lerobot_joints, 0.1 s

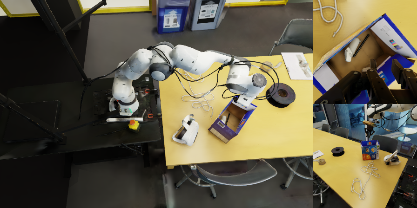R joints -9 32 -9 -79 19 116 60, 726 -158 336, 16 18 -97, 98 8 18, 27. Camera 148 -702 1449, 4 45 -89, 100 -8 0
{"j1.pos": -9.2, "j2.pos": 31.7, "j3.pos": -9.1, "j4.pos": -79.1, "j5.pos": 18.9, "j6.pos": 116.1, "j7.pos": 59.5, "grip.pos": 32}

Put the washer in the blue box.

{"j1.pos": -8.7, "j2.pos": 30.5, "j3.pos": -9.5, "j4.pos": -81.7, "j5.pos": 18.7, "j6.pos": 117.1, "j7.pos": 60.0, "grip.pos": 31}
